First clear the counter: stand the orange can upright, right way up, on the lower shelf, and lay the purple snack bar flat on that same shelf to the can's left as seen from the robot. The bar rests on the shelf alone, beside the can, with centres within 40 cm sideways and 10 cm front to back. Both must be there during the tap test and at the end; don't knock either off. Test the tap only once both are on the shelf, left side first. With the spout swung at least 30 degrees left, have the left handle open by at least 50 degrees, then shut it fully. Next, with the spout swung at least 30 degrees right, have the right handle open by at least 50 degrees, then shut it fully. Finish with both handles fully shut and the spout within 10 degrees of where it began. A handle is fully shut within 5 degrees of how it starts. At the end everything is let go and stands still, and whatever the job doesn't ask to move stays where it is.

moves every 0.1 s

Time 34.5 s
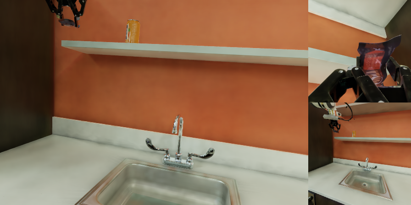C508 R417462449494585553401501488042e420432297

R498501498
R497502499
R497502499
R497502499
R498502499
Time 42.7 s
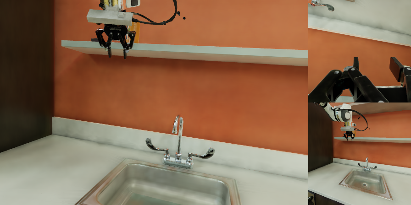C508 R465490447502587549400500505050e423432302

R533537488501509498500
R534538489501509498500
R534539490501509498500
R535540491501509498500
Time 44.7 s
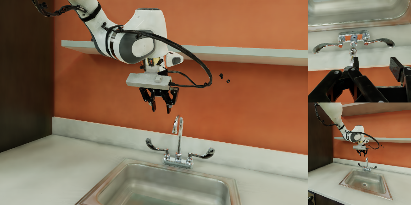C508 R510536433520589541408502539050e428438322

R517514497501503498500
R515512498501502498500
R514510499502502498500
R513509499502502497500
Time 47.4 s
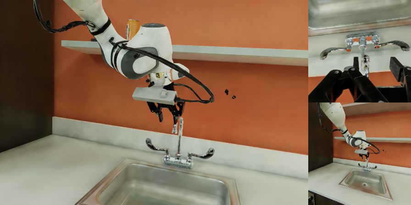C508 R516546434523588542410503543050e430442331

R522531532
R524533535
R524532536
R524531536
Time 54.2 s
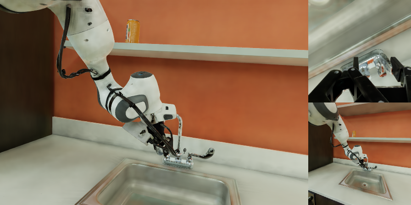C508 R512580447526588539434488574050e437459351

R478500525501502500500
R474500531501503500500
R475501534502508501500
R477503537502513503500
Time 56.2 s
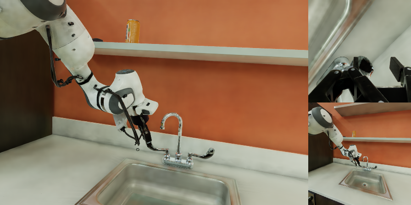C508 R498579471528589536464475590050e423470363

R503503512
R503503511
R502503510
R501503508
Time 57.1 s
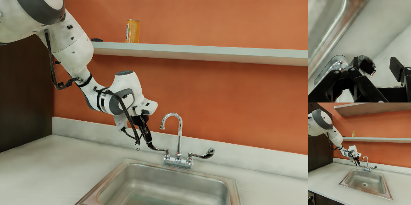C508 R498580472530588536463476590050e421472364

R500501504
R500501504
R500501504
R500501503
R500501504
R500501504
R496485494500498500500
R493468484500497500500
R489453472499494499500
R483442458498492499500
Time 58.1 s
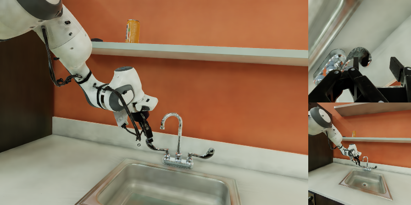C508 R499573472532587537462476589050e420468362

R485447447497489499500
R488455440496488500500
R502470442495487500500
R514480447495487499500
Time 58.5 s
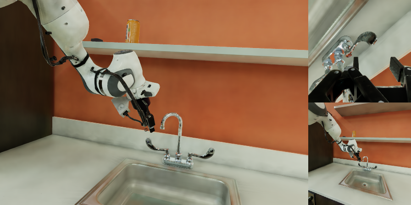C508 R500560462531587538455478587050e420457353

R523490466495487498500
R527496484496487498500
R526500502496488499500
R526501515497488499500
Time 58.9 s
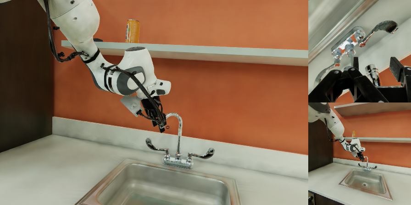C508 R510558458530588538447482583050e426455350

R518501515498491499500
R510502511498493499500
R507503496497491498500
R508502483497488498500
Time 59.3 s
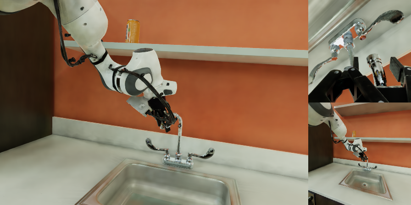C508 R515559461529588538443484581050e431458352

R513500474496483496500
R516497469495478494500
R516494467495475493500
R515492466495473492500
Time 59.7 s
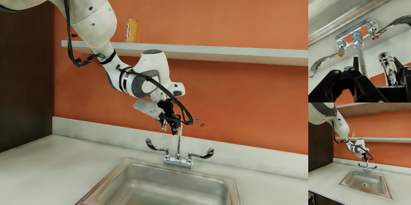C508 R521561456526588539429491570050e436457350

R518493466495472491500
R520493468495471490500
R522493472495471489500
R522494476494471489500
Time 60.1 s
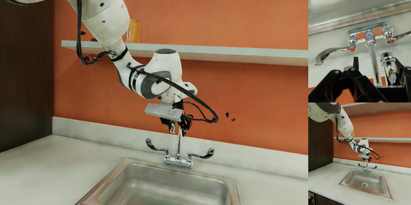C508 R529561449524588540413500550050e444456345

R523494482494471489500
R524493487494470489500
R526494493494470489500
R529495498495470489500
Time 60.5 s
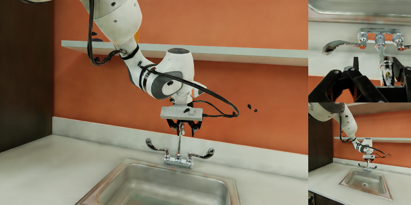C508 R537560446521588542404511526050e450457342

R529496502495472489500
R528497504496473489500
R520497504497480492500
R512497502498487495500
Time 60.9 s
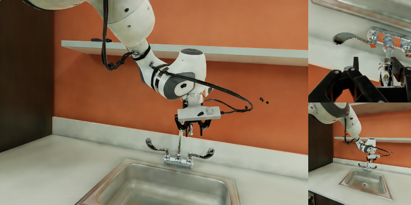C508 R544560446519588543402518506050e456460341

R500497496498491496500
R491496491498493497500
R491495478498489495500
R492495466497485494500
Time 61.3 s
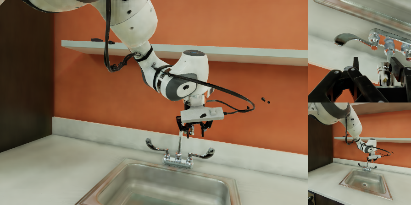C508 R545561445518589543402520501050e457461340

R496494456497481492500
R500491452497478490500
R509493466498477489500
R516496481498476489500
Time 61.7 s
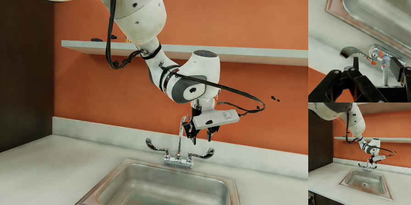C508 R550562434516589543405526484050e461459335

R519501500498477490500
R522507515498478490500
R523511527498479491500
R525513534499480492500
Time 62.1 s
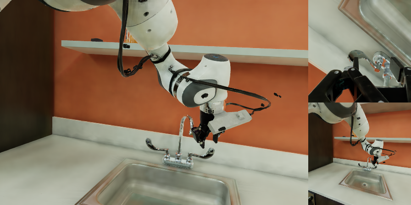C508 R557565435516589544411532467050e466464335

R525515537499481493500
R527515538499482493500
R523519537499483493500
R518522536500484493500
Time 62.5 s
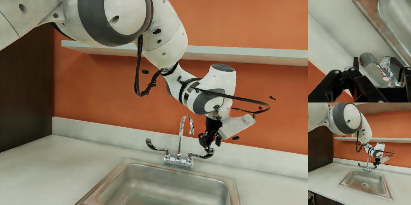C508 R563571442514589544417535456050e472476339

R511526534500485494500
R506528533500485494500
R496517519500489495500
R488506505501493496500
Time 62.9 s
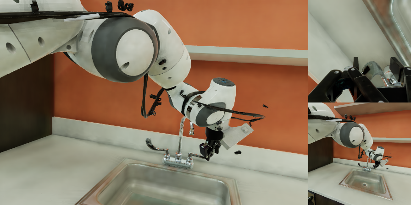C508 R565582449512589544423536447050e475489343

R480494492502499498500
R475487483502503499500
R465486476502507502500
R457486473502510504500
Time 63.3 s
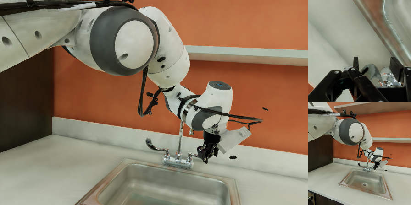C508 R562584446514588545421537452050e475485342

R460486478501508503500
R458486481501507503500
R459486484501507503500
R460486486502507503500
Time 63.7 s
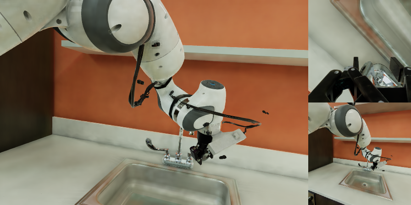C508 R556584441515589544415534460050e472477339

R465486489502505502500
R467486492502504501500
R470486494501504501500
R471487495501504500500
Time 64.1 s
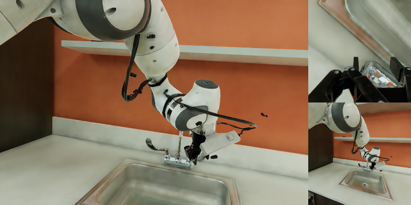C508 R551584440514589544412531465050e471473338

R472487496501503500500
R473487496501503500500
R474487496501503500500
R477487496
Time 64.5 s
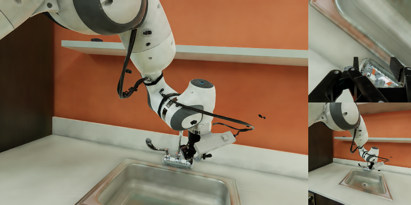C508 R547584439514589544410530469050e469471338

R480487496
R483487496
R485487497
R486487497
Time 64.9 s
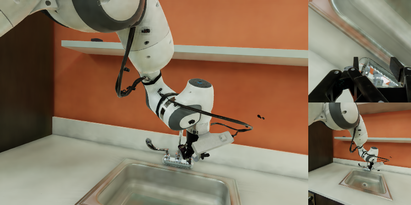C508 R546583439514589544409530470050e468470338

R486487497
R486489496
R488494495
R491500494
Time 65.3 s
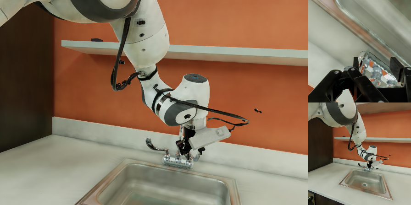C508 R544579440516588545410532470050e466467337

R494504495
R497506497
R499506499
R501505500
